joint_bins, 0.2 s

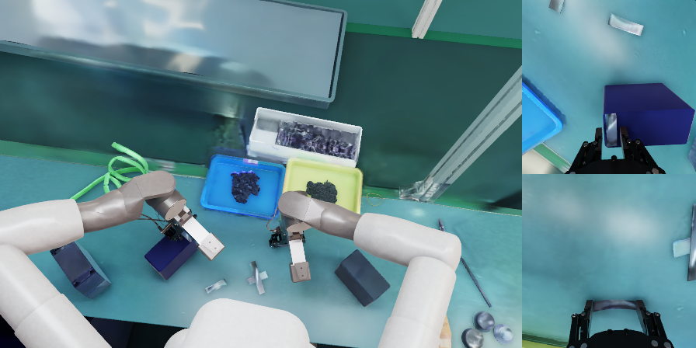R joints 83 22 -116 -84 -25 -36 56, 388 -75 14, 0 0 -100, -23 97 0, 59. L joints -106 51 123 -112 -10 18 -66, 357 201 118, 0 -1 -100, -81 59 0, 24. Camera 19 -13 1245, 42 3 -91, 10 -99 2

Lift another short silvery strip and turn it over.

128 128 128 128 128 128 128 144 124 127 132 128 126 128 130 84
